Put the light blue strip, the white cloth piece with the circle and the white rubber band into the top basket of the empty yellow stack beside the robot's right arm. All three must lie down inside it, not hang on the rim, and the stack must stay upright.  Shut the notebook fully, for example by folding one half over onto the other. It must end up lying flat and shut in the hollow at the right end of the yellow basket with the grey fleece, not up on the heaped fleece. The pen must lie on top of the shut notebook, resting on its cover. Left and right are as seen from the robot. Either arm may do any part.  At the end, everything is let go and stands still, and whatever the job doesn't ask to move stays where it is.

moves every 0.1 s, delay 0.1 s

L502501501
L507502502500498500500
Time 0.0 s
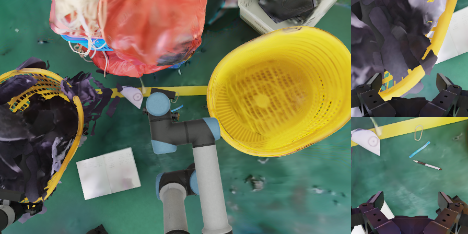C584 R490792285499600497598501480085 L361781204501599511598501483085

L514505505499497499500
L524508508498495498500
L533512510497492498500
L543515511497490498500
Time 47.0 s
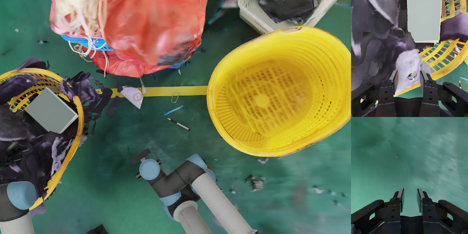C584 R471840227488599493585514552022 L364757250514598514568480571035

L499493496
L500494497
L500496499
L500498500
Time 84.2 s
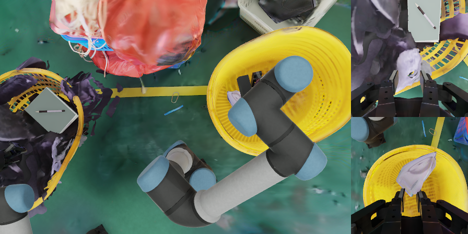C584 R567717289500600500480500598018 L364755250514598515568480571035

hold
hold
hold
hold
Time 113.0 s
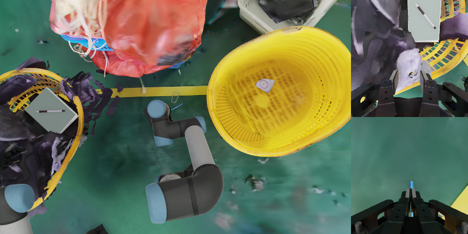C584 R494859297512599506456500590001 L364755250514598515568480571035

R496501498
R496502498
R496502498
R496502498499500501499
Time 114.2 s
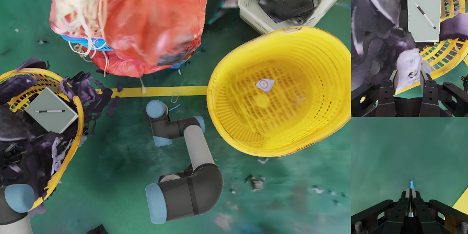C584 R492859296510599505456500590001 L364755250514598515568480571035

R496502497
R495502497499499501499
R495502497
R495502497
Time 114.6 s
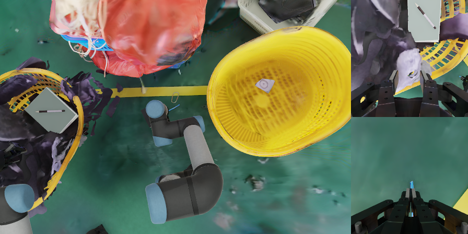C584 R491859296510599505456499590001 L364755250514598515568480571035

R495502497
R496502498
R496502498499500501499
R496502498
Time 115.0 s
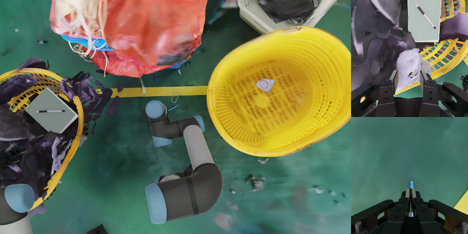C584 R490860296509599505456499590001 L364755250514598515568480571035

R496502498
R496502497
R495502497
R495502497498500501499
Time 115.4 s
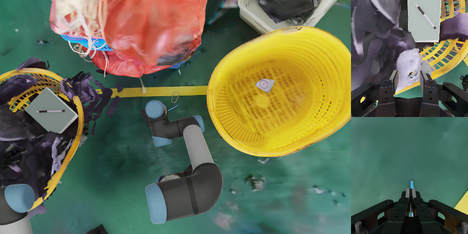C584 R489860295508600505456499590001 L364755250514598515568480571035

R495502497
R496502498
R496502498
R496502498
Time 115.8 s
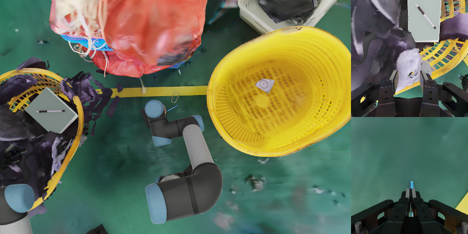C584 R488860295507600504456500590001 L364755250514598515568480571035

R496502497
R495502497
R495503497499499501499
R495503497
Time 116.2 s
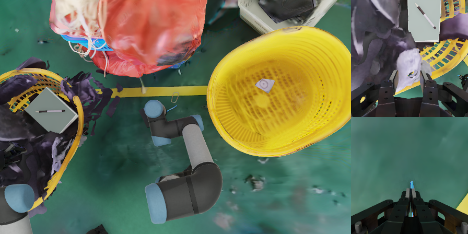C584 R488860295507600503456500590001 L364755250514598515568480571035

R495503497
R496502498
R496502498
R496502498
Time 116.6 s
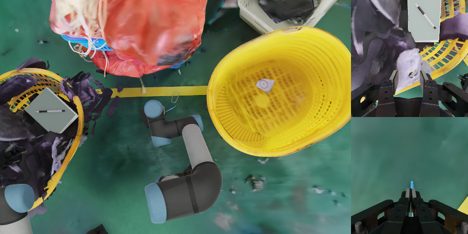C584 R487860295506600503456500590001 L364755250514598515568480571035

R496502498
R495502498499500501499
R495502498
R495502498
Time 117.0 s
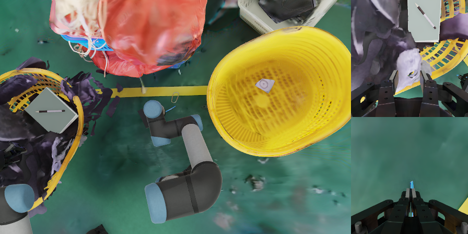C584 R486860294506600503456500590001 L364755250514598515568480571035

R495502498
R496502498
R496502497
R496502497499499501499
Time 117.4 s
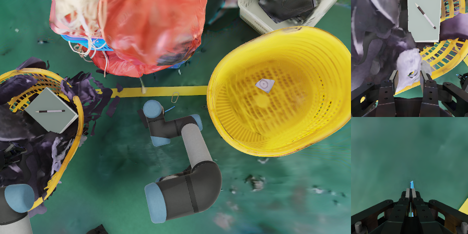C584 R485861294505600503456500590001 L364755250514598515568480571035

R496502497
R495502497
R495502497
R495502497
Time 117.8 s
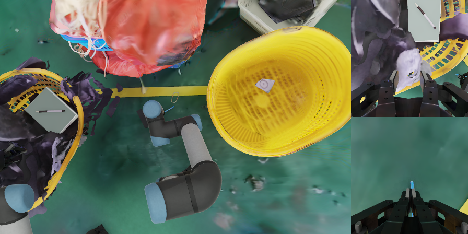C584 R484861294505600502456500590001 L364755250514598515568480571035

R495502497499500501499
R496502498
R496502498
R496502498
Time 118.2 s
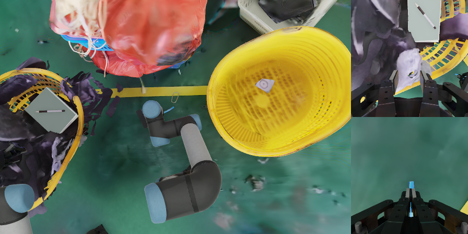C584 R483861294504600502456500590001 L364755250514598515568480571035

R496502497
R496502497499499501499
R495502497
R495502497
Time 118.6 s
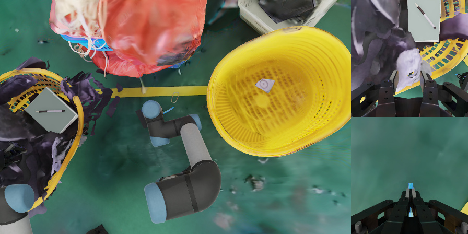C584 R482861293503600502456500590001 L364755250514598515568480571035

R495502497
R496502497
R496502497499500501499
R496502497
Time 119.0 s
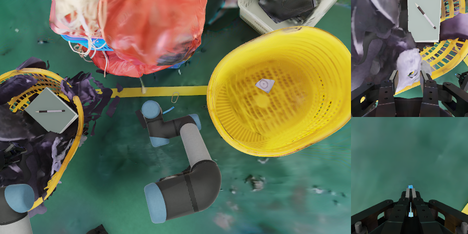C584 R481861293503600502456500590001 L364755250514598515568480571035

R496502497
R496502497498500501499
R495502497
R496502498
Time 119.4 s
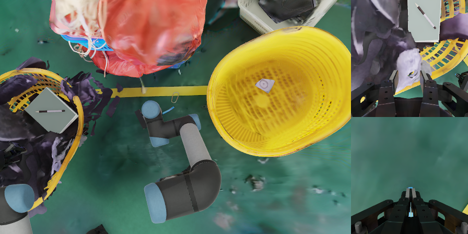C584 R481861293502600501456500590001 L364755250514598515568480571035

R495502498499499501499
R495503498499499501499
R496503497499499502499
R496502498
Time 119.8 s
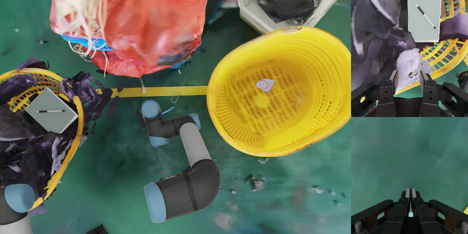C584 R480861293501600500456500590001 L364755250514598515568480571035

R497502498
R499502498
R500502498
R500502498
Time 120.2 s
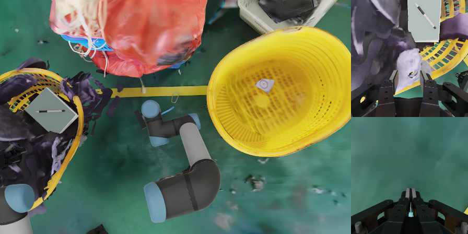C584 R479861293500600500456500590001 L364755250514598515568480571035

R500502498
R500502498
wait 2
R500500500499500500523
R500500500500500499523
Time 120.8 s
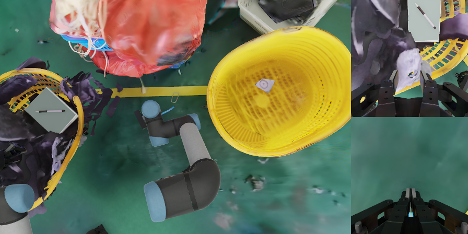C584 R479862292500600500456500590001 L364755250514598515568480571035

R500499500500500500523
R500499501500500500523
R501499502500500500516
R502499502
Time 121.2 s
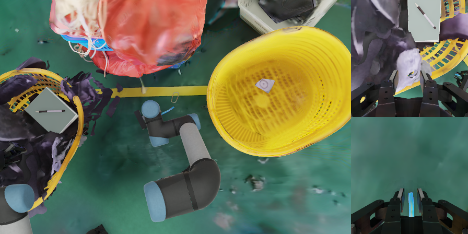C584 R479862292500600499456501590024 L364755250514598515568480571035

R502499503
R503499503
R503499503
R504499503
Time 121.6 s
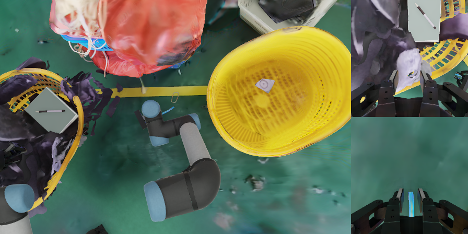C584 R480862292500600499456501590024 L364755250514598515568480571035

R504499503
R504499503
R504499503
R504499503
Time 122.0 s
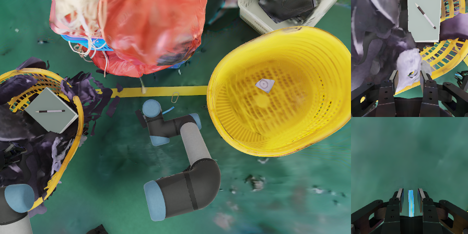C584 R480862292500600499456501590024 L364755250514598515568480571035

R504499503
R505499503
R504499503
R504499503
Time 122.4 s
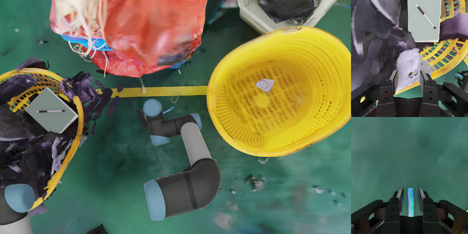C584 R481862293500600499456501590024 L364755250514598515568480571035

R504499502
R504499502
R504499502
R505499502
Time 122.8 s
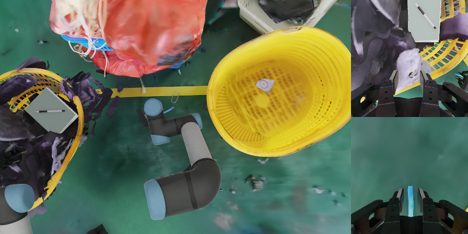C584 R482862294500600499456501590024 L364755250514598515568480571035

R505499502
R505499502
R504499502
R504499501
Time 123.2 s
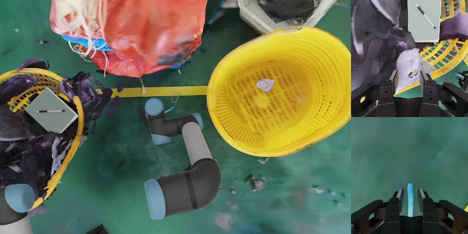C584 R483862294500600499456501590024 L364755250514598515568480571035

R504500501
R504500501
R505500502
R505499502
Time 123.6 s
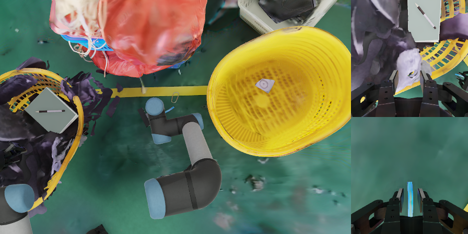C584 R484862294500600499456501590024 L364755250514598515568480571035

R505499502
R505499502
R504500501
R504500501
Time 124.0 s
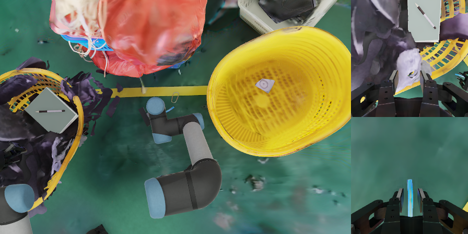C584 R485862295500600499456501590024 L364755250514598515568480571035

R504500501
R504500502
R505499502
R505499502
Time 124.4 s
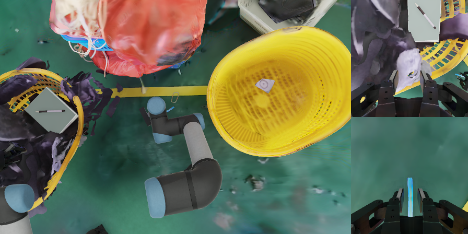C584 R485862295500600499456501590024 L364755250514598515568480571035

R504499501
R503500501
R502500500
hold
